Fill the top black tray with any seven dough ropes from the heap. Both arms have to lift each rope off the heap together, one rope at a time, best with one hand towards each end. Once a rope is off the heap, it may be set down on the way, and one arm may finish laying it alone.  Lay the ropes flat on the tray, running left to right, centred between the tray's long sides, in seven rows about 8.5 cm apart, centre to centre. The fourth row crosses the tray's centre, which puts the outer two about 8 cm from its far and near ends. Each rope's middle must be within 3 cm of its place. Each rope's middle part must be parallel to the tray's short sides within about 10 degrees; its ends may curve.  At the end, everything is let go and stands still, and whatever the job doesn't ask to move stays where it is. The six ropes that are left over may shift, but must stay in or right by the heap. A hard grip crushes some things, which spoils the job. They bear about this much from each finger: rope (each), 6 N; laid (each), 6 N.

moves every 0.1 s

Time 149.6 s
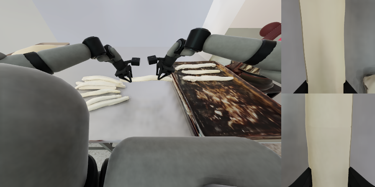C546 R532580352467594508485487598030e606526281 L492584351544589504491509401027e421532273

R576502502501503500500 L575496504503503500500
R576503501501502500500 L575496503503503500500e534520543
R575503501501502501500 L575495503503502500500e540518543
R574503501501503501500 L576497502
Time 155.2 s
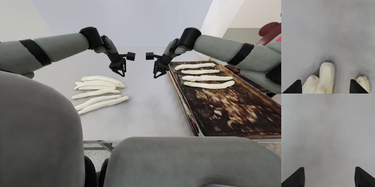C546 R524581359460592507503494600043e599532289 L477579360530595510492513401041e423525273

R431494503499500497500e448507535 L430502501498493495500
R430495501498500497500 L432502500498493494500
R430495500498501497500 L432501501497494494500
R429495499498500497500 L433501501497494494500
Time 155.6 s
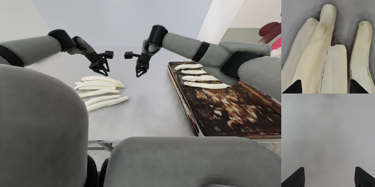C546 R494581362465593505505496600043e574534302 L447579362538592511501512401041e418526266

R430495500498500496500 L436501500498494493500
R438494499498500496500 L444501499498494493500
R444494497498500497500 L451501499497494494500
R461495497 L468500499498497496500
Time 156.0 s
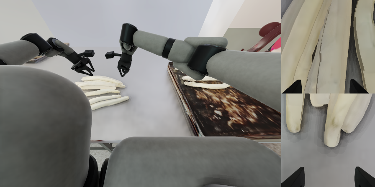C546 R472581363469595503506499600043e550531305 L424579362544589513511509401041e417528266

R473495498499500498500 L480500500499498497500
R488494499 L495500500
R496494500
R499495499
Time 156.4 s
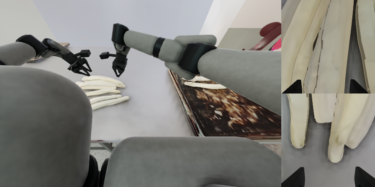C546 R467581362471596503507499600043e542530303 L421579363545588513511509401041e417530267

R500495500 L500498499
R501495500 L500498499
R501495500
R500496500
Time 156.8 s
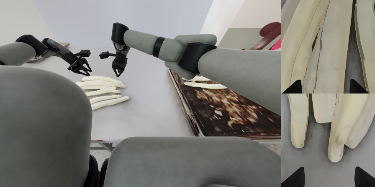C546 R467580362471596503507499600043e542529303 L421579362546588513511508401041e417530267

R500497500
hold
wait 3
B500505500
B500510500
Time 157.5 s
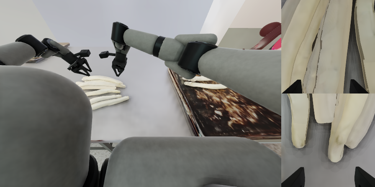C546 R467580362471596503506499600043e542529303 L421579362546588512511508401041e417530267

B500515500
B500518500
B500518500
B500518500
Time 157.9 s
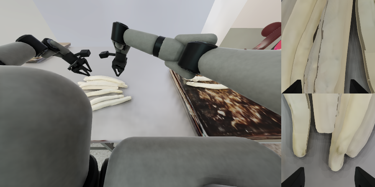C546 R467580362471596503506499600043e542529303 L421579363546588512511508401041e417530267

B500518500
B500518500
B500519500
B500519500
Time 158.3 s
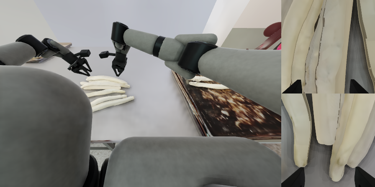C546 R467580362471596503506499600043e542529303 L421579363546588512511508401041e417530267

B500519500
B500519500
B500518500
B500518500
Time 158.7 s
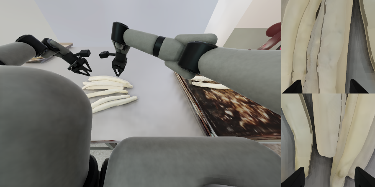C546 R467580362471596503506499600043e542529303 L421579363546588512511508401041e417530267

B500518500
B500518500
B500518500
B500519500
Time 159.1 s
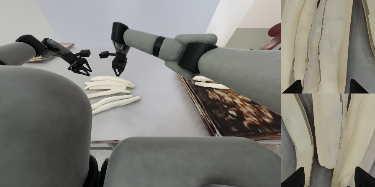C546 R467580362471596503506499600043e542529303 L421579363546588512511508401041e417530267

B500519500
B500519500
B500519500
B500518500
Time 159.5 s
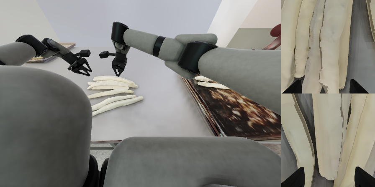C546 R467580362471596503506499600043e542529303 L421579363546588512511508401041e417530267

B500513500
B500508500
hold
hold
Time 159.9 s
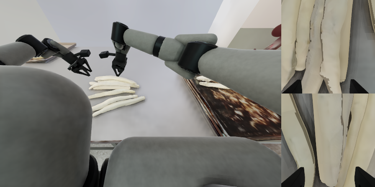C546 R467580362471596503507499600043e542530303 L421579362546588512511508401041e417530267

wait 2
R501505500 L502505500
R501511500 L505511500
R502524501 L510524501499501499500
R502535501500501500500 L516536502
R503541500 L518541502
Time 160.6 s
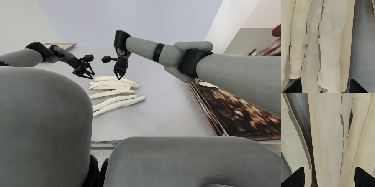C546 R467589363470595503508499600043e543534304 L424588363547588512512507401041e417533268

R502539500 L519541501500502500500
R500531499 L513531502
R500525499 L508524501
R499519500 L504518501
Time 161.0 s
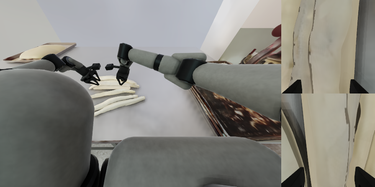C546 R468599363470595503508500600043e544541305 L429600363547588511510507401041e417537269

R499517501 L502516501
R499513500 L502512501
R499509499 L501509501
R498505499 L501504501
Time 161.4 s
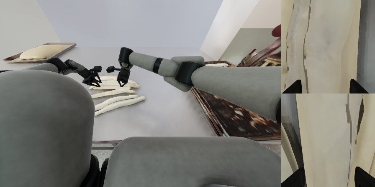C546 R469603363470595503508500600043e544543305 L429603363547587511510507401041e417539270

R498503499 L501503501
R498503499 L501502501
R499503500 L501502501
R499503499
hold
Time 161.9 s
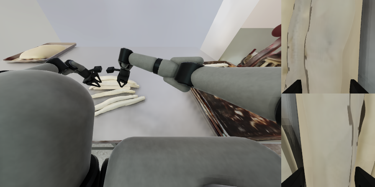C546 R468604363471596503508499600043e544544305 L429604364547588511510507401041e417539270

hold
hold
hold
hold
R500499501500501500481 L500500500499501500483
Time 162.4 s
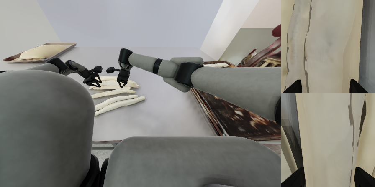C546 R468604363471596503508499600043e544544305 L429604364547588511510508401041e417539270

R500499501500501500481 L500500501499501500483
R499498501500500501491 L500499502500500500490
R500499500
R501497500 L500496500
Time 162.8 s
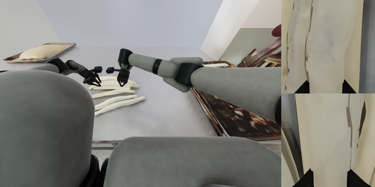C546 R468604363471596504508499600025e544543305 L429604364547588510509507401025e418540270

R501496500 L499495500
R500486499 L500486499
R501477499 L500477499
R502467496 L502467497
R503461495 L503460495
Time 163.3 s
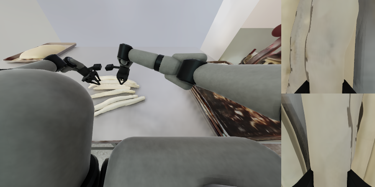C546 R469599362471596503507499600025e545541305 L430600363547588510510506401025e417537269

R503468496 L503466495
R503477497 L503474496
R502488497 L502487497
R501493498 L501493498
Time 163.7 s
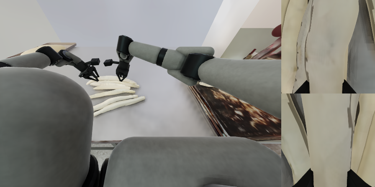C546 R469591361471595504507498600025e547537305 L431591362547588511510507401025e417532267

R500494499 L501495499
R500495499 L501495499
R500495500 L501495499
R500495500 L501495500
R500496500 L501495500
R501497500 L501497500
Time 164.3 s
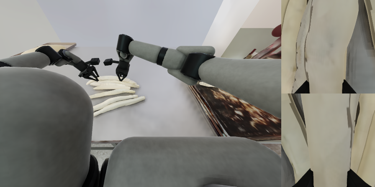C546 R470590361470595503507499600025e547536305 L431590362547588511509507401025e417532267

hold
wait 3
B500496500
B500491500
B500486500
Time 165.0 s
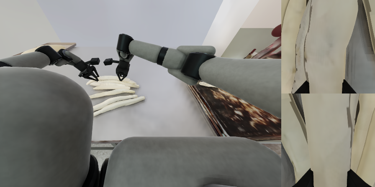C546 R470589361470595503507499600025e547536305 L431590362547588510509507401025e417532267

B500483499
B500482499
B500482500
B500482500
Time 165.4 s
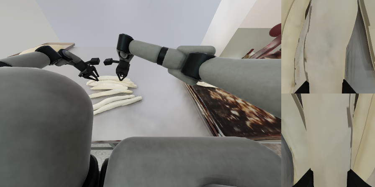C546 R470589361470595503507499600025e547536305 L431590362547588510509507401025e417532267

B500482500
B500481500
B500481500
B500481500
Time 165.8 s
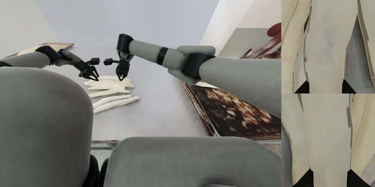C546 R470589361470595503507499600025e547536305 L431590362547588510509507401025e417532267

B500482500
B500482500
B500482500
B500482500
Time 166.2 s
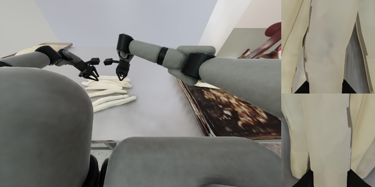C546 R470589361470595503507499600025e547536305 L431590362547588510509507401025e417532267

B500481500
B500481500
B500481500
B500482500
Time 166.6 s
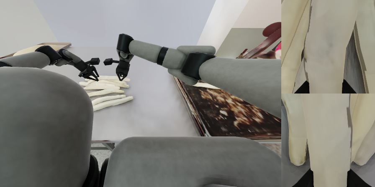C546 R470589361470595503507499600025e547536305 L431590362547588510509507401025e417532267

B500487500
B500492500
hold
hold
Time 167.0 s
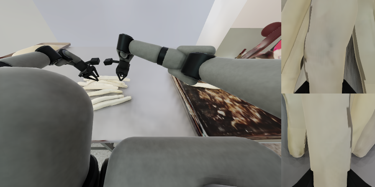C546 R470589361470595503507499600025e548536305 L431590362547588510509507401025e417532266

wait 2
R506497499 L506497499
R512495498 L512495498
R526493497 L526492494
R536491495 L536490493
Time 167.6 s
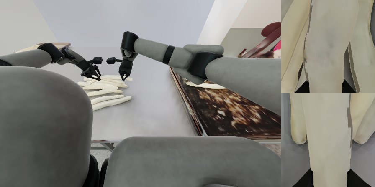C546 R476587360469595503507499600025e556536305 L437588360547588510510506401025e417529265

R552490494500500498500 L551488491501499500500
R562490493 L560488490
R570493491499500499500 L568490488
R573496491 L570493488
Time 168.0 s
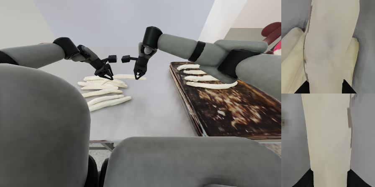C546 R500583356471596503506499600025e577532301 L461584356546588512511507401025e418525264

R575500492499499499500 L572496488500499499500
R575500493 L572498488
R574501491 L571498487
R575501491 L572498487
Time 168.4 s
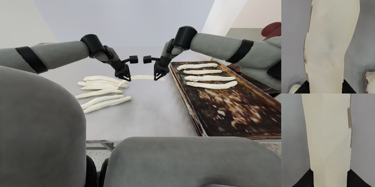C546 R528582352471596502504499600025e599528288 L490583352546588513513507401025e422527271

R575501491500500499500 L573498487500500499500e519519535
R576501490 L573499487e524523540
R576501490 L574499487500500499500
R575501489499500500500 L574502485
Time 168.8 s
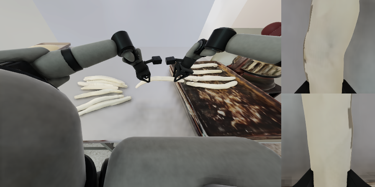C546 R553581349471596503503498600025e612523272 L514582348546588514515508401025e430534284

R575502488 L574501485
R574502488 L575501485499500499500
R575502488499501499500 L575501485
R575502488 L576501484
